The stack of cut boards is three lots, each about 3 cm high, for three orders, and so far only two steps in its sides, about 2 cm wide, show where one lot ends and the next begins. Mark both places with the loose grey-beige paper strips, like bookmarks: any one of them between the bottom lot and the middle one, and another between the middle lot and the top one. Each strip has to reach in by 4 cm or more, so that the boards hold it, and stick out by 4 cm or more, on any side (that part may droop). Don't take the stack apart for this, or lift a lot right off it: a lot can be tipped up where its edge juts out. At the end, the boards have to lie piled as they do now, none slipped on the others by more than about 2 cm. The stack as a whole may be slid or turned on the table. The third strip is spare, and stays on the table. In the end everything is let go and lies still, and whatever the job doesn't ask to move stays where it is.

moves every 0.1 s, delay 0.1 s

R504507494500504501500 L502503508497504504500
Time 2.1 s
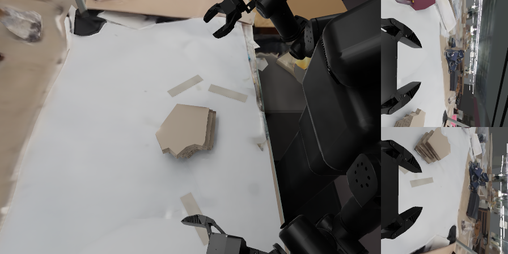C557 R514671473424559473466500594095e616682467 L487670279407526526526499596095e605700287

R509514488500508503500 L505506515495508508500
R517529474499514505489 L511517530491516513500
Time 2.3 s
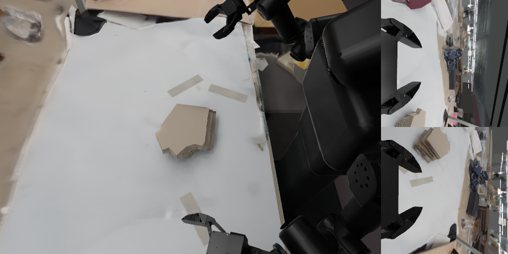C557 R516673471421557478472499596095e619686461 L487670282407521530532505595095e610700288

R524539466500519506489 L514521539487522518500e555492487
R527544458499520507482 L517528546485525520500e546487474
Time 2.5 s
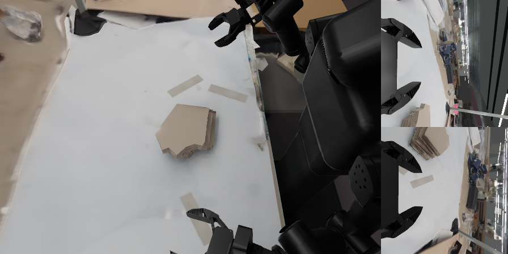C557 R520681466416554491487497599088e626693444 L489671290410511542544519588095e618699287

R529542458498521507487 L518530547484526521500e525487470
R518526472497511504492 L513522532491517512500
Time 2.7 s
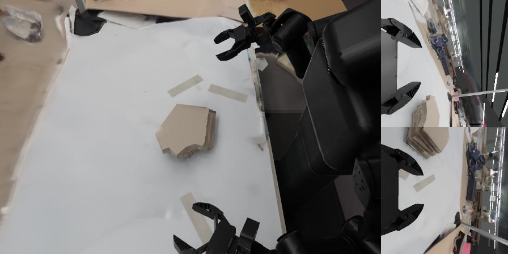C557 R523689458413549499497497600078e637694429 L493675299417503556553536577095e624698283

R526532475499518505489e606432492 L512522532490517512500
R535545466498525506491e610409496 L514519541486523519500e482495475
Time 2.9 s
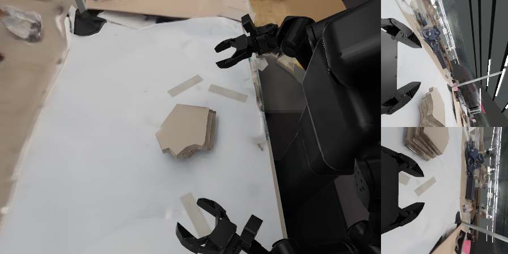C557 R524691456411545506503494600074e650688425 L495678305424500565558546567095e623696279

R542556457495529507487e590413486 L514523545485525521500e468496474
R547563454493530506491e562430483 L514523544485525521500
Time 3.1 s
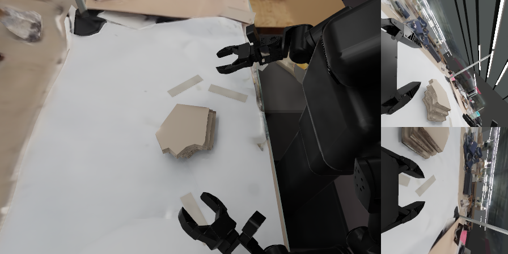C557 R527696451410539519517493598067e664677423 L499682314438496578560563550095e618696275

R543555459492523503492e535456488 L513521545486525521500
R530540465493513501495e514479497 L512519544485525522500
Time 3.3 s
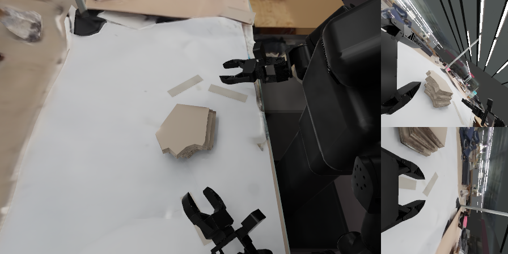C557 R536707444413536534536498593061e672668421 L503687324454497589556576532095e608696273

R511518482497504499500 L512519545485525522500
R502506494 L511518544485524522500
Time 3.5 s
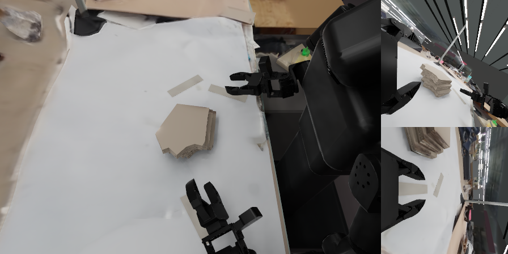C557 R539711440415538537540501592059e674665421 L506691334472501596546588513095e596695273

Re498499525 L511518544485524522500
Re497499532 L512516545485525522500
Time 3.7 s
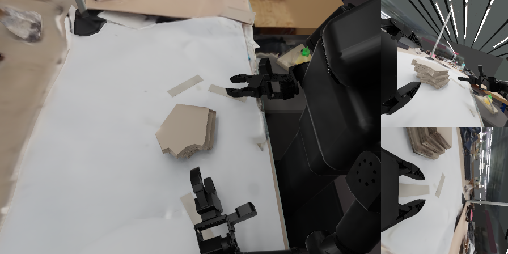C557 R539711440415538537541501591059e673665424 L509695343488509599532595495095e584692276

R499500498 L512517546485525522500
L512517546486525523500
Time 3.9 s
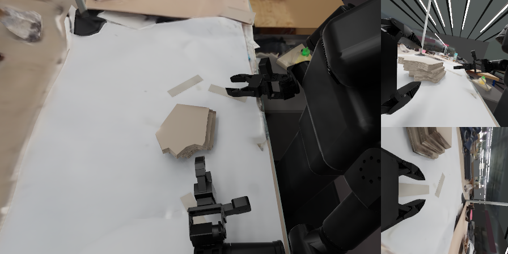C557 R539711440415538536539500592059e673665427 L513700352504519598514597480095e573688278

Re495499528 L509516540490518515500e463470490
Re492498537 L510524537491514512500e476482501
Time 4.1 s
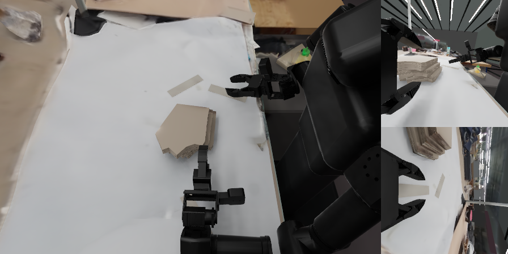C557 R539711440415538537541501591059e672665430 L514702360512525596503597474095e566684279

R498500498 L509520529495508507500
L505508517499502502500
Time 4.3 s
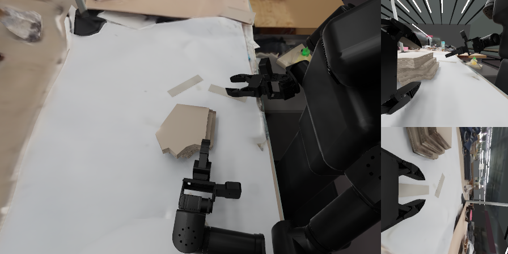C557 R539711440415538536539500592059e672665434 L516707367517530594495595470095e563682279

Re494498523 L501504506
Re494497523 L500500502e499498496
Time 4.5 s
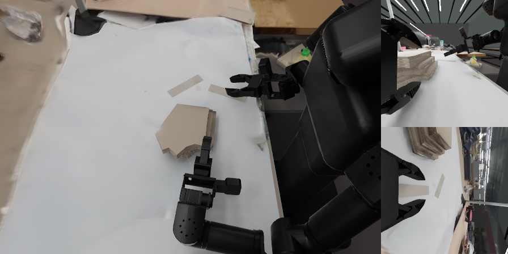C557 R539711440415538537540501592059e671665436 L516708368517531594495595470095e563682280

Le499497495
hold
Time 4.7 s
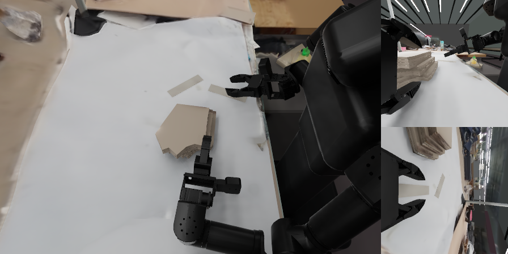C557 R539711440415538536539500592059e671665438 L516707368517530594495595470095e563682280

hold
hold
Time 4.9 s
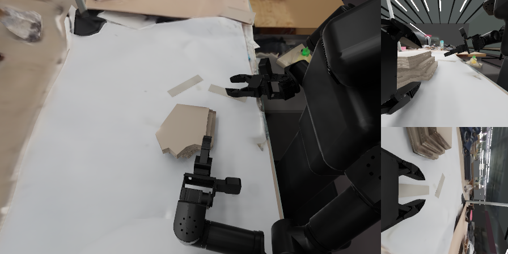C557 R539711440415538536540500592059e670664439 L516708368517531594495595470095e563682280

hold
hold
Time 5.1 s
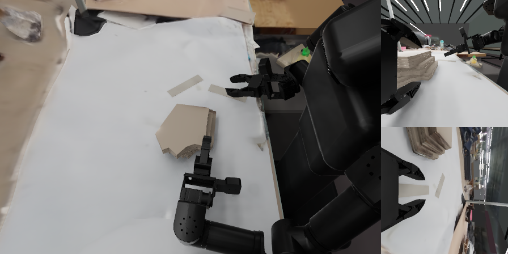C557 R539711440415538536540500592059e670664439 L516708368517531594495595470095e563682280

hold
hold
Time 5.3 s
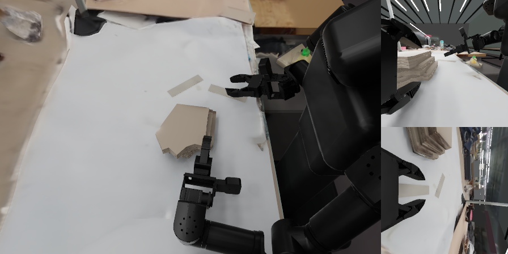C557 R539711440415538536540500592059e670664440 L516707368517531594495595470095e563682280

hold
R500503500 L501501503
R500507500 L501501506
R499514501e494504509 L503502512
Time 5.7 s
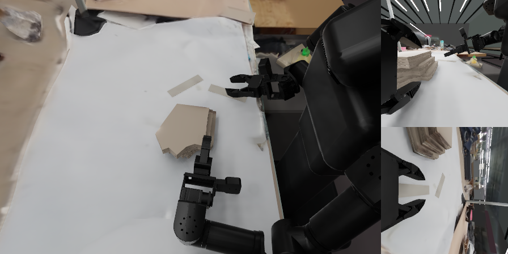C557 R539713440415538537540501592059e670665440 L516708369517531594495595470095e563682280

R499519501e492506510 L504503516e498497496
R499520501 L505503517e497495493
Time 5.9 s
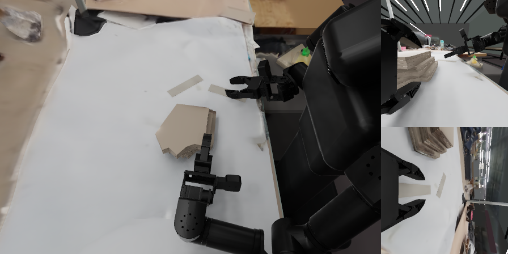C557 R538716440415538537540501592059e668666441 L517708373516529594495596471095e563682279

R499519501 L505505514
R499513501 L504502511
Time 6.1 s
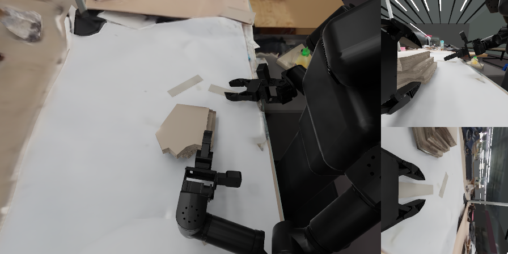C557 R538720440415538536539501592059e667667442 L517708375517531594495595470095e562681279

R500509501 L503502509
R500503500500500501460e496501507 L502501506e497494494
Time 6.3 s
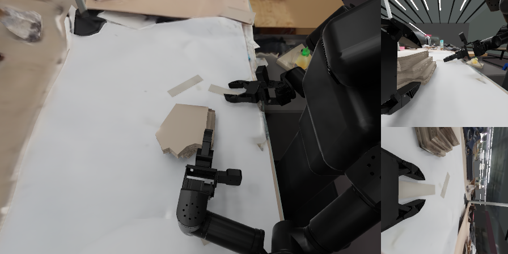C557 R538722441415538536539500592059e667668442 L517709376517531594495595470095e562681278

R500501500500500500460e496500509 L502501505e496492492
R500502499501500499460 L502502502
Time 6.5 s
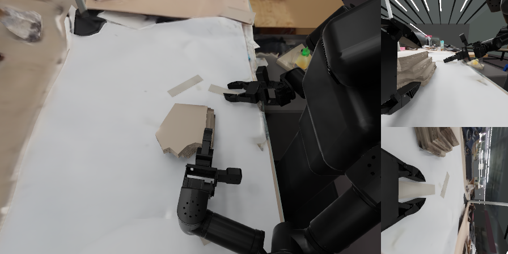C557 R538721441414537536539501592040e666668443 L517708377516530594495595470095e562680277

R501503499500500499461 L502502502
R502503499500500499461 L502502502
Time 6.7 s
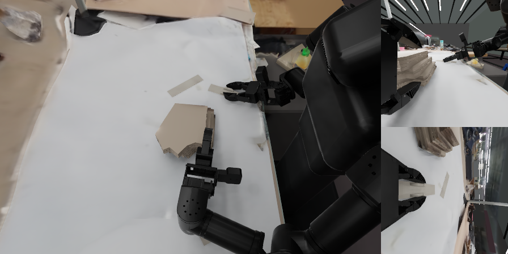C557 R538721441415537537540500592040e666668444 L517708377517531594495595470095e561679277

R502503500500500499461 L502502502
R502503500 L502502502
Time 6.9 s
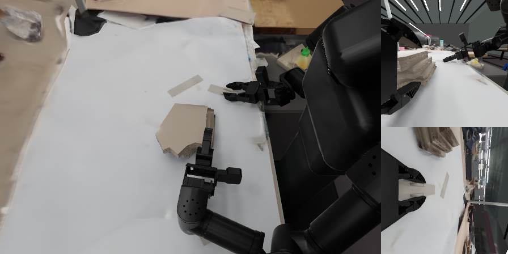C557 R538721440415537536539500592040e666668444 L517708377517531594495595470095e561679277

R502503500 L502502502
R502503500 L502502502
R502503500 L502502502
R502502500 L502502502
R502502500 L502502502
R501502500 L502502502
R501502500 L502502502
R501502500 L502502502
R501492500 L501500500
R501483500 L501499499
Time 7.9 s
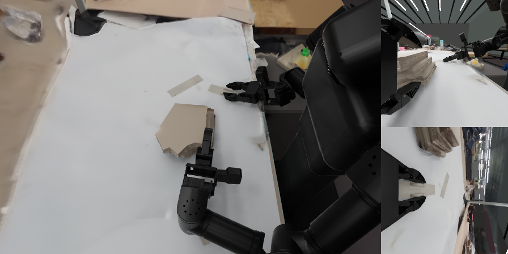C557 R538721440415538537540500592040e666668444 L518708377517530594495595470095e561679277

R495470500499489502490 L501498499
R487460500499477505490 L500496499
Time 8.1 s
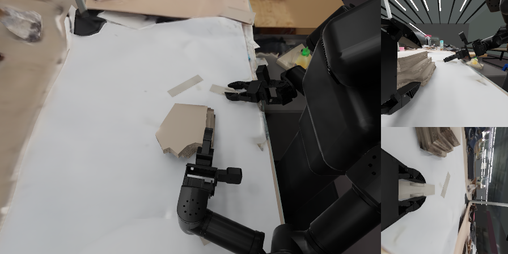C557 R538718439413540531534501594040e667663449 L518708376517530594495595470095e561679276

R485467502500470506490 L500492500e496491491
R485478501500467506490 L499489501e495490490
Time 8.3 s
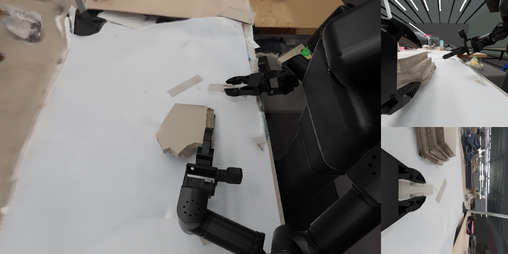C557 R536712439408537510512504599040e666654458 L518707376517530594495595470095e561678275

R486488504500466506490e483475534 L499488501
R485490504500466506490e478487529 L499484501
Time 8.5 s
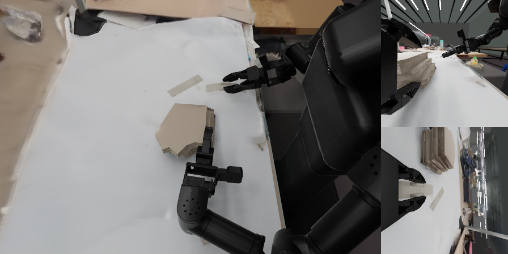C557 R534710438407534485486506599040e663649465 L518705376517531593495595469095e560677273

R485491505500467506490 L498483502
R483491503500467506490 L498483502
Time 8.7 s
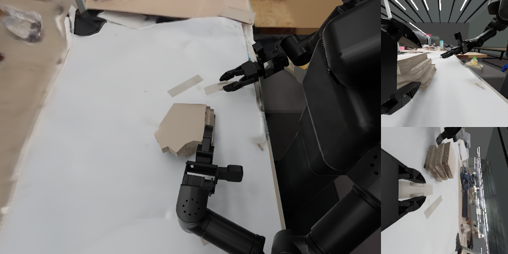C557 R532710438413531462462506592040e657647472 L518703376517531593495595469095e560676273

R482492503500467507490 L497484502
R482491502499466507490 L497485502
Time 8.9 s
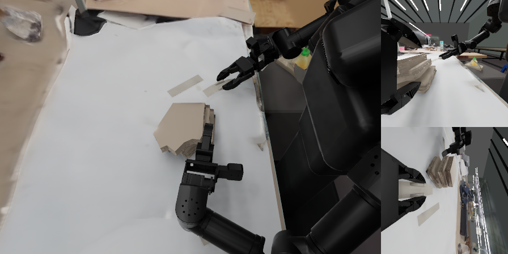C557 R530709438424528441440506580040e648648478 L517700376517531593495595469095e560675272

R483494500499466506490 L497489502e495492496
R482495499500466506490e437523514 L497491502e495493496
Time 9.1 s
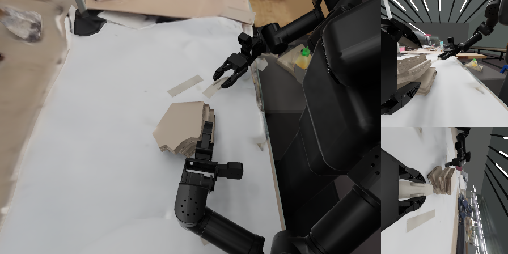C557 R528709438441524423422505562040e636651483 L517698377517531593495595469095e559674272

R482498494500470506490e443530503 L498494501
R479498489499476506490 L499495501
